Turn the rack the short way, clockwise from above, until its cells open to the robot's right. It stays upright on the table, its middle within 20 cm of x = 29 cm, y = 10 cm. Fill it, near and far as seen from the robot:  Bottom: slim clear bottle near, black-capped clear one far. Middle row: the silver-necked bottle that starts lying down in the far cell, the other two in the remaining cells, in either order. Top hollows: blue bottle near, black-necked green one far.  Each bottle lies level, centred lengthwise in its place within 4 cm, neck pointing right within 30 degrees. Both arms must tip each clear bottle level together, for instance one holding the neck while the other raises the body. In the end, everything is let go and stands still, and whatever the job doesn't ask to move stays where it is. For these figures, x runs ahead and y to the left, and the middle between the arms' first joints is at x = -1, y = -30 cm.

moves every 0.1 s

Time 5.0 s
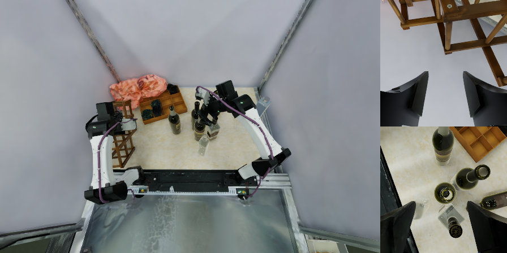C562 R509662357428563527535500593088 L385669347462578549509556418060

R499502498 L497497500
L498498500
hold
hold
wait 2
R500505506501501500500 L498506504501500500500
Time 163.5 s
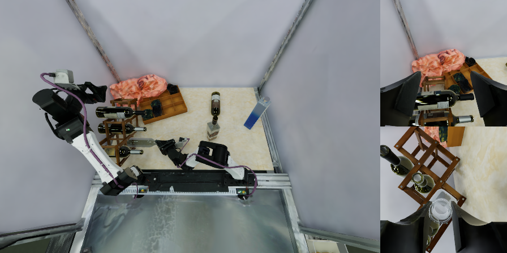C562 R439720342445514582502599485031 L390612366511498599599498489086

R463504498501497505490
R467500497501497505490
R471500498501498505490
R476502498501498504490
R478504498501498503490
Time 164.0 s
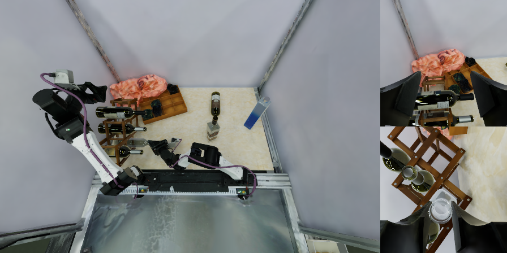C562 R427721343443509582497599487031 L390612366511498599599498489086

R479507497500498502490
R478508497
R478509497
R479509498
R483509498
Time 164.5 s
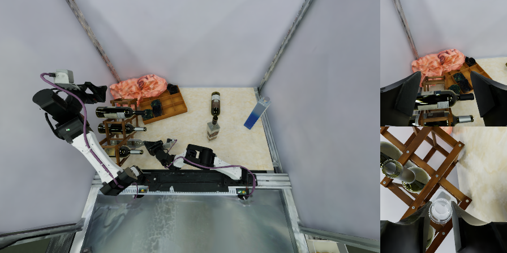C562 R419725343442508581495599487031 L390612366511498599599498489086

R486507498
R489505499
R490501498500498500490
R491500499
R490499498500498501490
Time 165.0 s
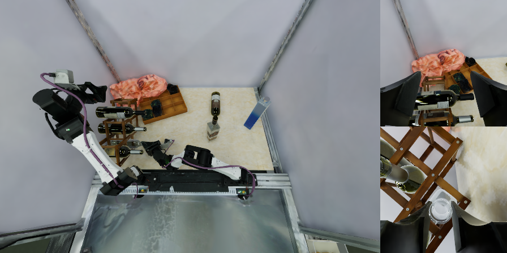C562 R415726344442508581495599487031 L390612366511498599599498489086

R489499498
R491499498
R494499497
R497500497
R497500497
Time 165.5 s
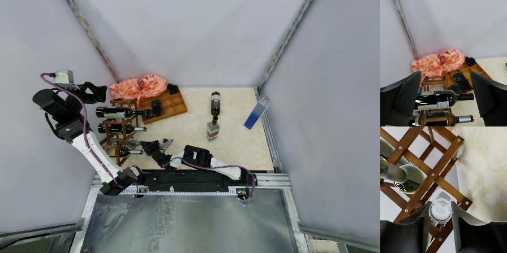C562 R413726344441507581495599487031 L390612366511498599599498489086

R498500496
R498499497
R498499497
R498499497
R498499498
R499499499
R499498499
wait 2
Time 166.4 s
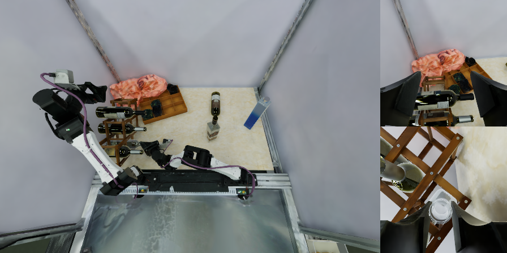C562 R413727343441508580495599487031 L390612366511498599599498489086

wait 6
R499501500
R497503501
R497503500500501500528
R499505500500501500528
R501506500500500499526
R503517499500500494500
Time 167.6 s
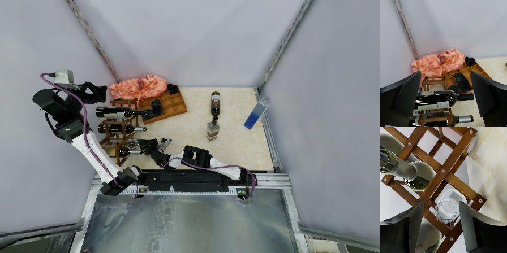C562 R411721343440501580485598487058 L390612366511498599599498489086

R503525500500500490500
R504528500500500488500
R503528500500500488500
R503527500500500488500
R503526500500500489500
